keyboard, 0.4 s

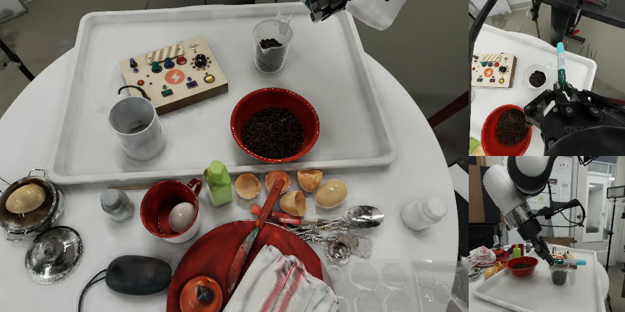R 163 409 507, -24 84 48, 90 1 44, 18. Camera 546, 0 89 45, 100 0 0

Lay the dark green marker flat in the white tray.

> d25 f35 w14 i2 q2 l1 x18
